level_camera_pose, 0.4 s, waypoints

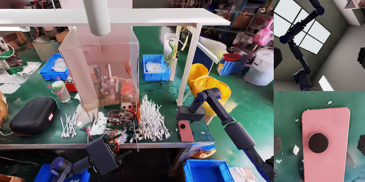R 318 731 506, 0 98 18, 100 1 -5, 82. L -60 573 274, 88 -37 28, -47 -69 55, 82. Base. Camera 793, 0 67 74, 100 0 0
R579683377500598518600501495082 L485643318588463528453431555082 B500500500

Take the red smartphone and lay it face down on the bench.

R576662372499593536600500501082 L485643318589463528454430554082
